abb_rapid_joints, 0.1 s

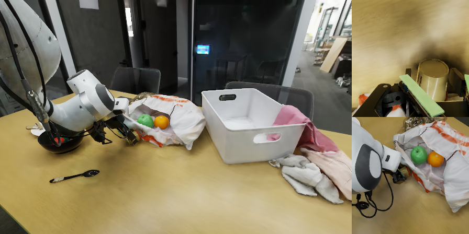R joints 9 16 2 -123 -42 154 75, 631 101 19, 38 -20 -90, 48 88 1, 57. Camera 110 -320 455, 82 33 -46, 36 -93 -3
MoveAbsJ [8.7,16.1,2.2,-122.9,-41.8,153.9,74.6], vmax, fine, tool0;
g_MoveTo 57.3;

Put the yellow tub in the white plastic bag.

g_MoveTo 53.2;
